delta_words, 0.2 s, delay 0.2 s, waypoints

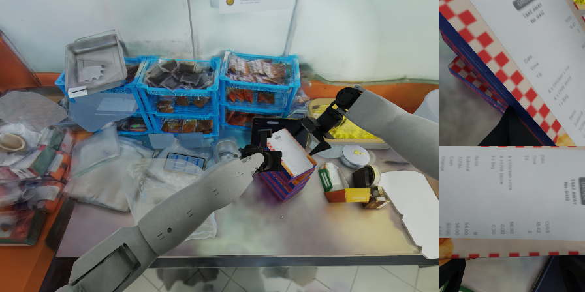R 303 644 462, -51 83 -25, -45 -1 90, 89. L 189 661 399, 49 76 43, 87 -42 -25, 0. Base. Head 0 55. Camera 849, 0 82 58, 100 0 0

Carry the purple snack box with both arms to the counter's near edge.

R left 6 up 17 near 6 ccw 1 tipleft 1 close 1 L up 17 near 4 tipaway 1 cw 1 tipright 1 B500500501 E500501
